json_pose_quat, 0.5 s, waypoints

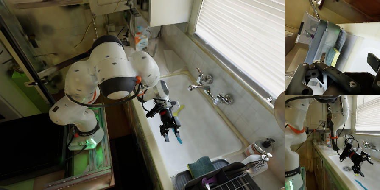R 423 -228 280, -11 -98 -19, -39 22 -90, 84. Camera 179 -520 1008, 18 65 -74, 96 -27 0
{"arm": {"position": [0.423, -0.228, 0.280], "rotation": [0.170, 0.118, -0.761, 0.614], "gripper": 0.084}}

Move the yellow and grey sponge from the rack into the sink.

{"arm": {"position": [0.518, -0.233, 0.267], "rotation": [-0.009, 0.013, -0.790, 0.613]}}
